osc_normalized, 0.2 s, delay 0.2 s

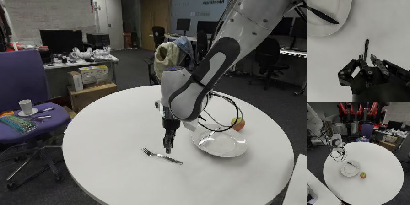R 558 88 62, 1 0 -100, -43 90 0, 35. Camera 179 568 566, 63 -64 -43, -72 -70 0

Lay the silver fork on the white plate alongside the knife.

[-0.001, 0.003, -0.002, 0.001, -0.001, -0.002, 0.19]
